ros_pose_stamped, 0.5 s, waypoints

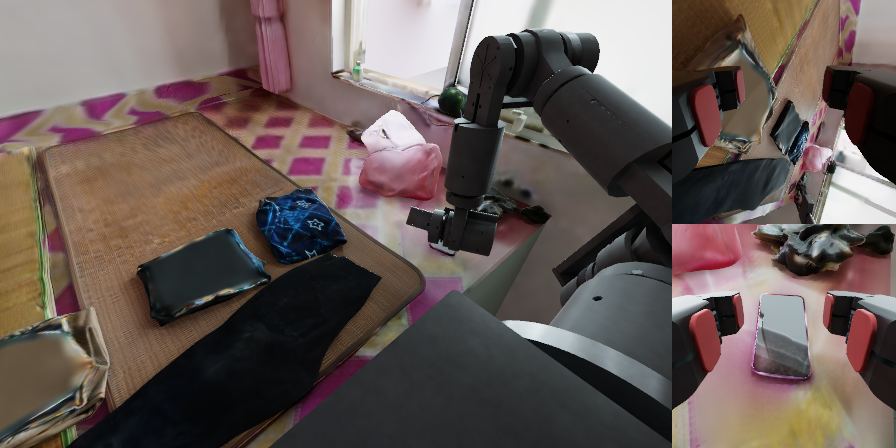R 480 -808 56, 29 -76 -59, -93 -36 1, 106. L 741 484 242, 64 -58 -50, 37 -34 87, 106. Base. Head -40 40. Camera 120 -37 705, 59 -49 -64, -64 -77 0
right_pose: {position: {x: 0.4800, y: -0.8077, z: 0.0563}, orientation: {x: 0.735, y: -0.504, z: 0.373, w: 0.259}}
right_gripper: {position: 0.1060}
left_pose: {position: {x: 0.7412, y: 0.4835, z: 0.2424}, orientation: {x: 0.792, y: 0.350, z: 0.205, w: 0.456}}
left_gripper: {position: 0.1060}
base: {forward: 0.0000, left: 0.0000, turn_left: 0.000}
head: {pan: -0.697, tilt: 0.700}

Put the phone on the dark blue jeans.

right_pose: {position: {x: 0.4844, y: -0.8097, z: 0.0163}, orientation: {x: 0.736, y: -0.500, z: 0.375, w: 0.260}}
right_gripper: {position: 0.1058}
head: {pan: -0.695, tilt: 0.699}
